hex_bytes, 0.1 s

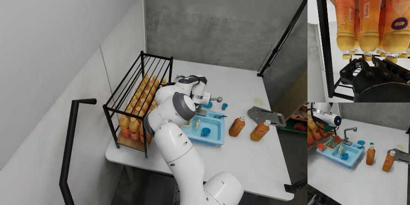R 45 845 872, -87 17 47, -48 0 -88, 32. Camera 1152, 0 76 65, 100 0 0

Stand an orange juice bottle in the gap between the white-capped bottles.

805805801800800800FF8
